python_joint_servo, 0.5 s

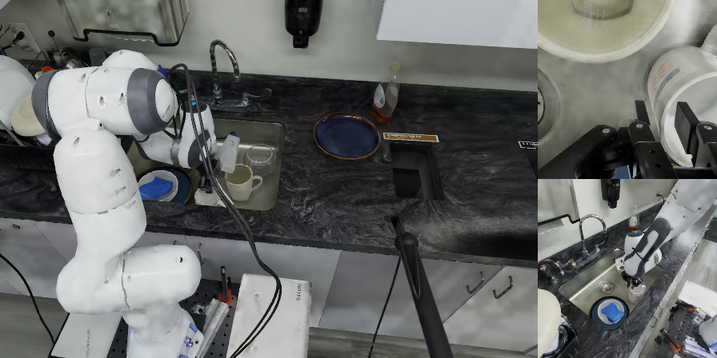R joints 17 19 -14 -141 12 159 -102, 472 3 -56, -2 0 -100, -100 -3 2, 27. Camera -263 -297 944, 62 9 -78, 14 -99 0
arm.servo_j([0.292, 0.326, -0.251, -2.461, 0.207, 2.767, -1.774])
arm.gripper.move(0.027)

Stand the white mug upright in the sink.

arm.servo_j([0.334, 0.149, -0.316, -2.473, 0.083, 2.609, -1.686])
arm.gripper.move(0.032)
